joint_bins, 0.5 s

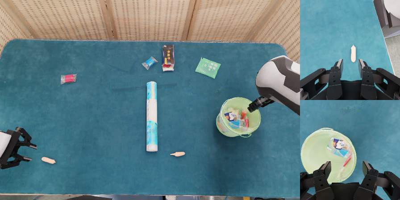R joints -15 3 1 -136 5 134 -95, 471 -356 168, -5 8 -100, 53 -84 -10, 62. L joints 24 -18 24 -166 -3 136 102, 217 431 119, -5 -28 -96, -99 15 0, 32. Camera 169 8 872, 36 3 -93, 12 -99 1

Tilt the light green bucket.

126 141 127 136 128 133 125 185 128 128 128 128 128 128 128 96
